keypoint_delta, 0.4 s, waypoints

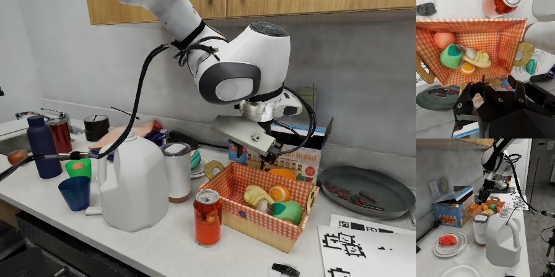R 112 301 584, 2 93 37, -79 -21 58, 68. Camera 448, 0 38 93, 100 1 0

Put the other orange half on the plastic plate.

R580523493466509457477513458
